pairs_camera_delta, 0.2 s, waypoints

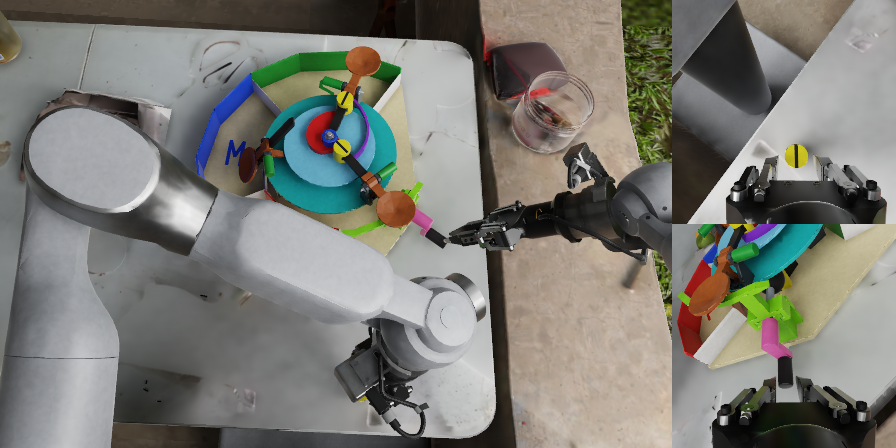R 187 20 904, -74 18 65, 52 -46 72, 21. L 41 245 839, -19 49 85, -56 -77 31, 39. Camera 896, 0 -37 -93

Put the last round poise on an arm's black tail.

R: position x=+1 y=+0 z=-1 grip=-1 | L: position x=-2 y=+1 z=+4 rotation rx=-0.3 ry=-0.1 rz=+0.1 grip=-39
